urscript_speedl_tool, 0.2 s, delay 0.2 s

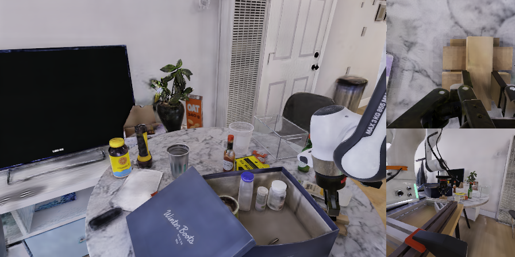R 429 529 484, 24 97 -9, -38 1 -92, 25. Camera 577, 0 43 90, 100 0 0

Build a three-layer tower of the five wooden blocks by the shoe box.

speedl(in_tool([0.003, 0.002, -0.032, -0.02, 0.03, 0.00]), a=5)
rq_move(11)
